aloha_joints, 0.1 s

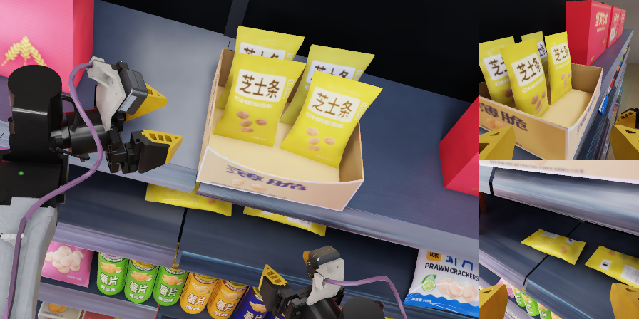R joints 45 59 26 21 13 2, 275 -56 221, 83 52 -19, 54 -84 1, 69. L joints 13 71 69 3 73 -1, 329 190 428, 49 -87 0, -87 -49 0, 63. Camera -174 155 984, 64 -10 -76, 13 -96 24
[0.222, 1.232, 1.205, 0.051, 1.279, -0.026, 0.68, 0.787, 1.027, 0.455, 0.373, 0.219, 0.032, 0.74]

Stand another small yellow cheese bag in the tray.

[0.264, 1.114, 1.147, -0.032, 1.220, -0.011, 0.74, 0.876, 1.168, 0.412, 0.613, 0.428, 0.077, 0.74]
